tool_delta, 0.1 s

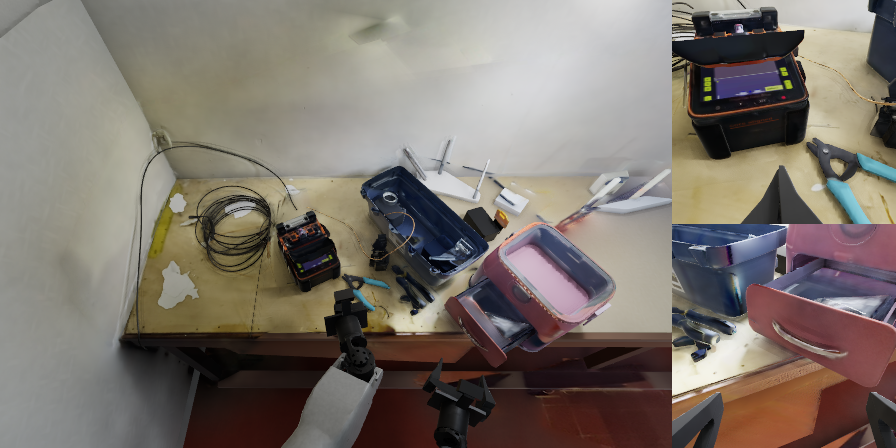R 279 816 172, 40 26 88, 91 -1 -42, 90. L 1 809 356, -21 34 92, 97 0 22, 0. Base. Head 0 54. Camera 913, -1 81 59, 100 1 0

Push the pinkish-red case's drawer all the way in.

R500500500500500500499 L500500500500500500500 B506507500
